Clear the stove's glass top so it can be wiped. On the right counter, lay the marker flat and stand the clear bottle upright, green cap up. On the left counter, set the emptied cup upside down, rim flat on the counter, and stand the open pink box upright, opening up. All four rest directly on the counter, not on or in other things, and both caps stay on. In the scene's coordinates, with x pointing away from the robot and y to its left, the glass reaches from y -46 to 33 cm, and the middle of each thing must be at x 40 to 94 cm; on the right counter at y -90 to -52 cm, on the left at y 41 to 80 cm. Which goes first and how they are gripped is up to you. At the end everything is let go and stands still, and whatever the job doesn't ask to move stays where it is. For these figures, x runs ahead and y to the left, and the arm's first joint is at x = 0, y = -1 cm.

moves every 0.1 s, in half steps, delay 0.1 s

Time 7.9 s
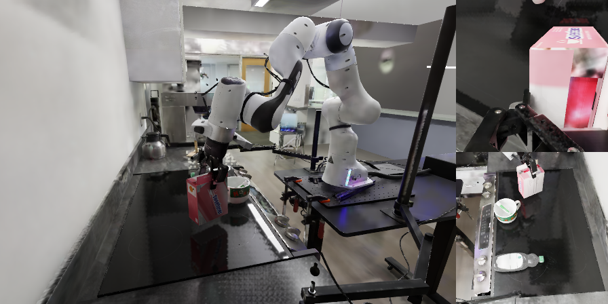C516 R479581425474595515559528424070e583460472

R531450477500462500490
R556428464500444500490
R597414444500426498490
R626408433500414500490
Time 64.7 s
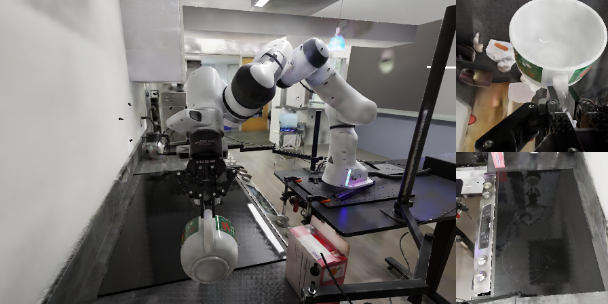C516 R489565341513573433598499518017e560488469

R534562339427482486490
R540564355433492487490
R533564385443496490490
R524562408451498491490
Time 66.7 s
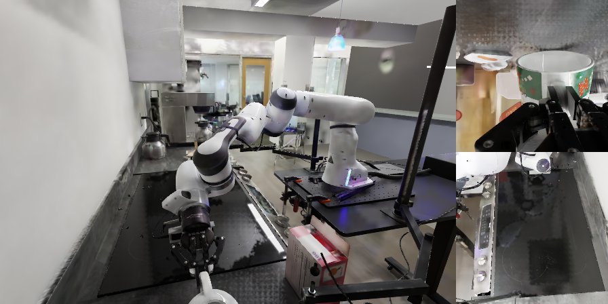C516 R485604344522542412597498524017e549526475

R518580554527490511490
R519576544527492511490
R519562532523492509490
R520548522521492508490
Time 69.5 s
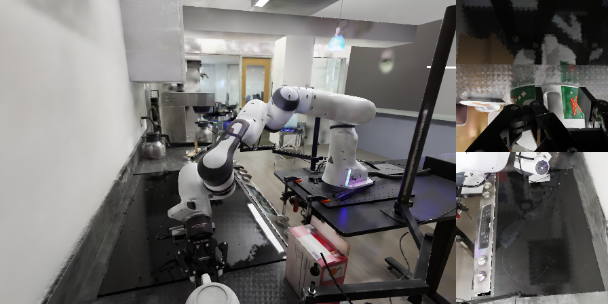C516 R486619354523558422596500528046e549524474

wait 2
R497494510
R494486519
R484464551500500500506
R479442578500500500506
R480408594502498500535
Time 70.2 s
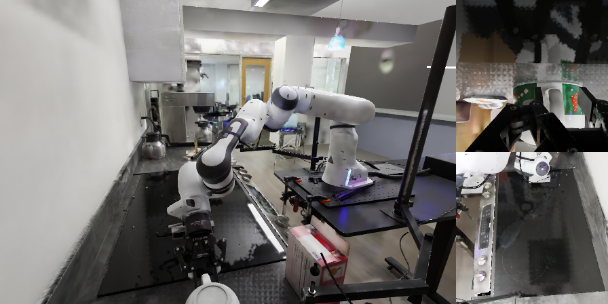C516 R484616358521557420596501526052e548521478

R485380599502496498530
R497376582504496498534
R507384565506494499524
R518416542506494497515
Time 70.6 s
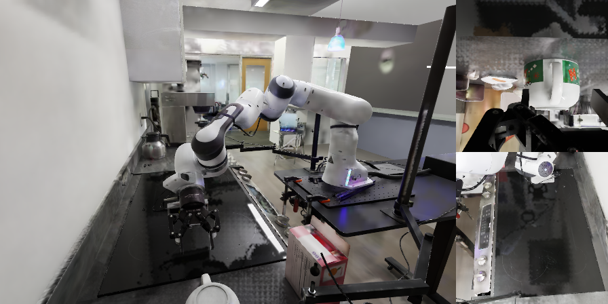C516 R478601369520555419597502525078e548512487

R521444526509496495506
R521472514509498495500
R519488508507498495500
R513494507507500495500
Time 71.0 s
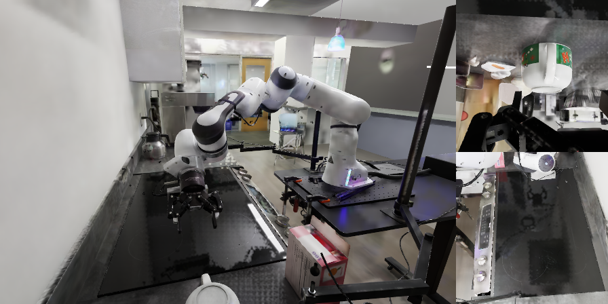C516 R479593373521556420596503527088e549504491

R509496509505500494500
R505494509505500494500
R503492508505500494500
R503492506504500496500
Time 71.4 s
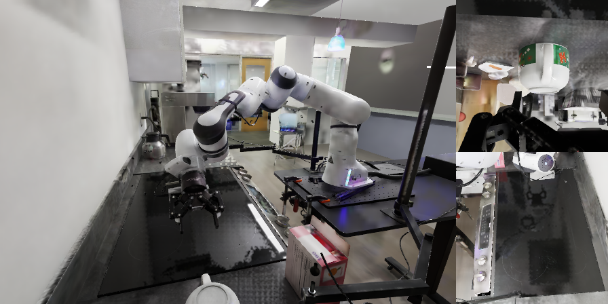C516 R480593373522556420596502527088e550504491

R503494506
R504498504
R504502504
R502506504
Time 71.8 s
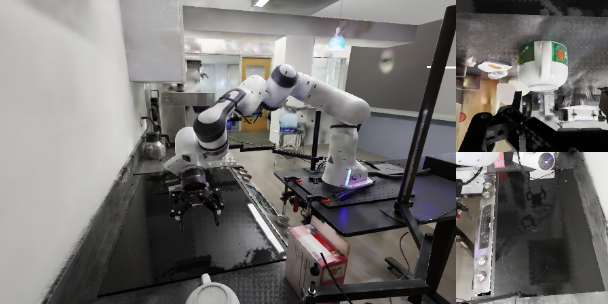C516 R481591373522557421596500528088e550502491

R500506500
R498504498
hold
R498500496
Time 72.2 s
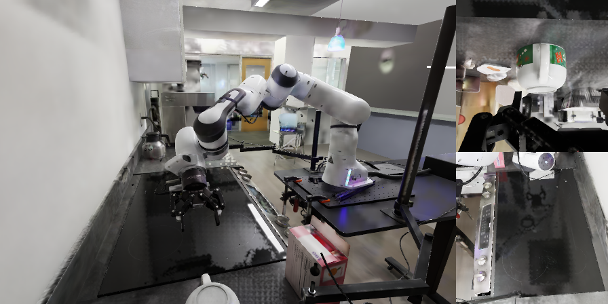C516 R481592374523557421596500528088e550502492

R498500496
R498500496
R498500496
R498500496
hold
R496500500
R496500500
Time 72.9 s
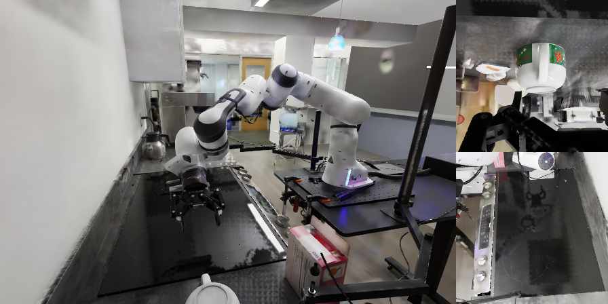C516 R481592373523557421596500528088e550502491

R496500500
R496500500
R496500500
R496500500
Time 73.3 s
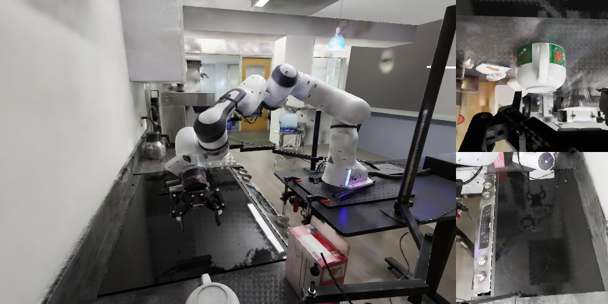C516 R481592373523557421596500528088e550502491

R496500500
hold
hold
hold
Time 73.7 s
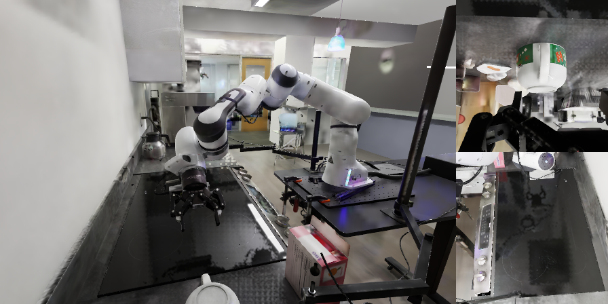C516 R481592374523557421596500528088e550502491

hold
hold
hold
hold
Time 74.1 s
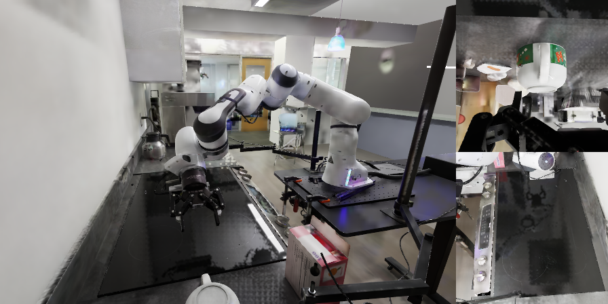C516 R481592374523557421596500528088e550502491

done
